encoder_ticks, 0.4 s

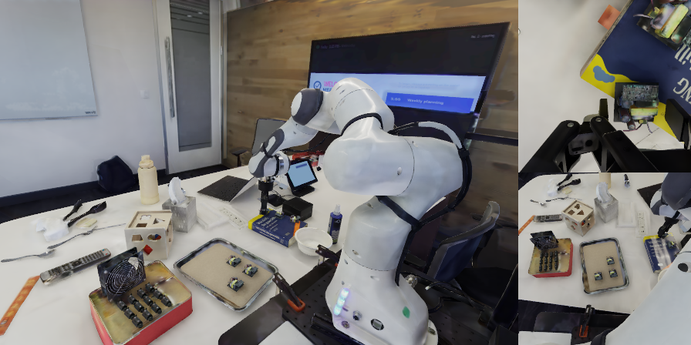R joints -40 66 13 -79 -18 143 -63, 614 -335 59, 0 1 -100, -68 74 0, 57. Camera -131 487 664, 65 -68 -35, -70 -71 6
1594,2798,2199,1150,1839,3672,1331,57

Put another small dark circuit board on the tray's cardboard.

1594,2794,2199,1144,1835,3669,1336,18
